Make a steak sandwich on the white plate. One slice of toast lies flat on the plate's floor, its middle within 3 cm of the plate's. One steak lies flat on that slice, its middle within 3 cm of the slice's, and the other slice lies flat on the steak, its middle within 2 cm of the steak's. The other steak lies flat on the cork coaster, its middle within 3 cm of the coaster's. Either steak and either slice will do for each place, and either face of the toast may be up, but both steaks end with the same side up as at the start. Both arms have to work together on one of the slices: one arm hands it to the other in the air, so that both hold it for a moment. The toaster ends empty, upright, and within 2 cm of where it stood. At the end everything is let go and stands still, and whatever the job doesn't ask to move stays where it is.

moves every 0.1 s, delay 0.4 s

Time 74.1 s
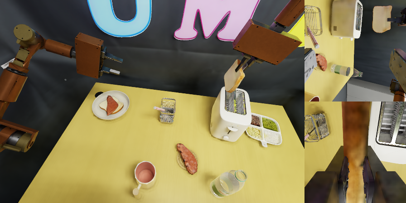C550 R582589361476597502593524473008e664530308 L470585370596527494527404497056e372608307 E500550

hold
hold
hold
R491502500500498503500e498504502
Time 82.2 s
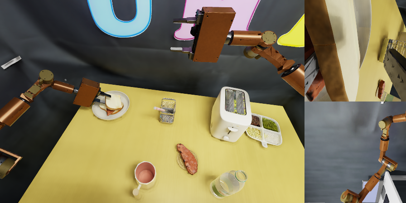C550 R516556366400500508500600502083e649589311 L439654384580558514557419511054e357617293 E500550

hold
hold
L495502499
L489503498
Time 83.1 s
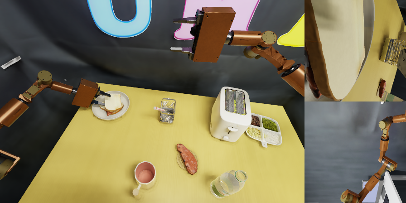C550 R516556366400500508500600502083e649589311 L436654384580558514557419511069e356617292 E500550

L474474496
L468468495
L465466495
L466466495
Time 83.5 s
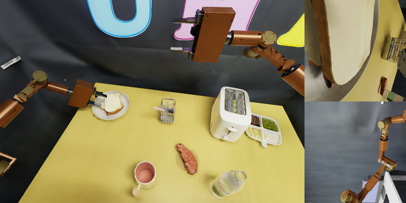C550 R516556366400500508500600502083e649589311 L430652383580558514557419511069e351616290 E500550

L472471496
L478477497
L489488498
L497496500
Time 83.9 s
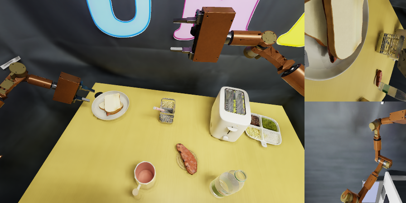C550 R516556366400500508500600502083e649589311 L416639380580558514557419511069e343611288 E500550

hold
hold
hold
hold
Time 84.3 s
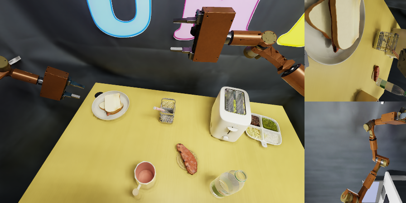C550 R516556366400500508500600502083e649589311 L410633379580558514557419511069e338608287 E500550

hold
hold
hold
hold
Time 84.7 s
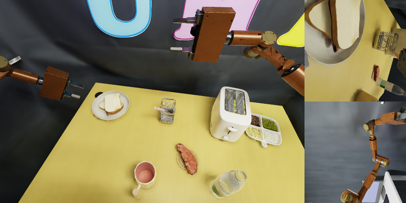C550 R516556366400500508500600502083e649589311 L410633379580558514557419511069e338608287 E500550

hold
hold
hold
hold
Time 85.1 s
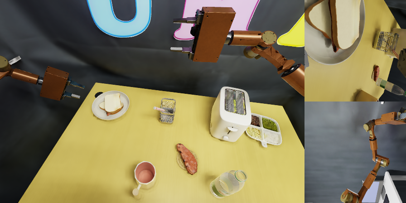C550 R516556366400500508500600502083e649589311 L410633379580558514557419511069e338608287 E500550

hold
hold
hold
hold
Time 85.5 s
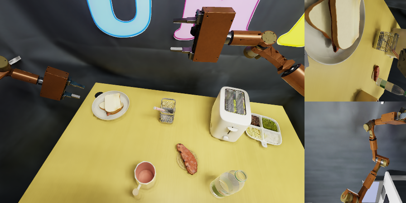C550 R516556366400500508500600502083e649589311 L410633379580558514557419511069e338608287 E500550

done
